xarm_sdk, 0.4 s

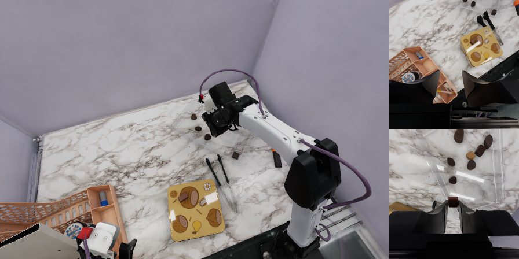R 463 -219 115, 43 14 -89, 31 -95 0, 25. L 194 172 208, 68 -45 -57, -55 -83 0, 64. Camera 125 -10 756, 50 -17 -85, -34 -94 -1
right.set_servo_cartesian([462.9, -218.5, 115.0, -179.9, -27.2, 18.0])
right.set_gripper_position(248)
left.set_servo_cartesian([193.5, 171.7, 207.6, -179.5, -55.2, -34.1])
left.set_gripper_position(625)

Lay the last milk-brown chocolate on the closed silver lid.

right.set_servo_cartesian([401.7, -178.9, 128.6, -179.6, -29.7, 20.3])
right.set_gripper_position(0)
left.set_servo_cartesian([193.5, 171.7, 207.7, -179.5, -55.2, -34.1])
left.set_gripper_position(641)
